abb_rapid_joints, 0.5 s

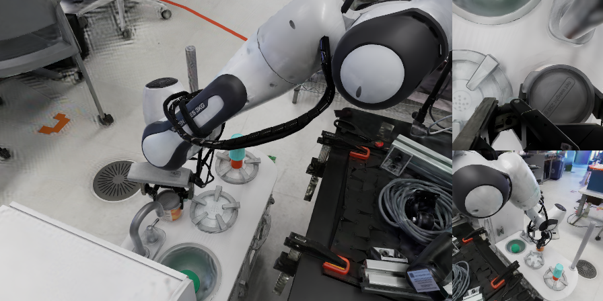R joints -7 91 11 -52 3 138 63, 684 43 41, -7 25 -97, 95 31 2, 65. Camera 345 430 813, 27 -60 -75, -91 -41 0
MoveAbsJ [-7.3,90.5,10.9,-52.4,3.0,137.7,63.1], vmax, fine, tool0;
g_MoveTo 65.3;

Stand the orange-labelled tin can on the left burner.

MoveAbsJ [-12.6,69.4,10.3,-90.6,10.1,155.9,66.8], vmax, fine, tool0;
g_MoveTo 25.7;
